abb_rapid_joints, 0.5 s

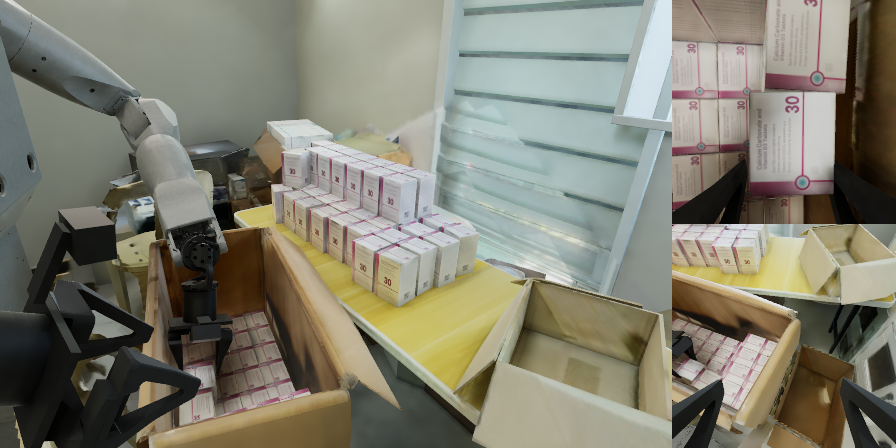R joints 42 -25 -39 132 -20 -37 44, 350 -405 220, 76 37 -53, 44 -90 -1, 89. L joints 48 29 -98 -95 42 47 16, 350 -93 -74, -12 -39 -91, -98 -9 17, 58. Camera 407 -699 457, 28 87 -40, 95 -30 0
T_ROB_R: MoveAbsJ [42.5,-24.6,-39.0,132.1,-20.4,-37.0,44.1], vmax, fine, tool0;
T_ROB_R: g_MoveTo 89.0;
T_ROB_L: MoveAbsJ [47.9,28.8,-97.5,-95.1,42.1,47.4,15.8], vmax, fine, tool0;
T_ROB_L: g_MoveTo 57.5;

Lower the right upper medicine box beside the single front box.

T_ROB_R: g_MoveTo 88.9;
T_ROB_L: MoveAbsJ [49.7,31.0,-97.0,-98.4,42.8,48.9,16.8], vmax, fine, tool0;
T_ROB_L: g_MoveTo 56.5;
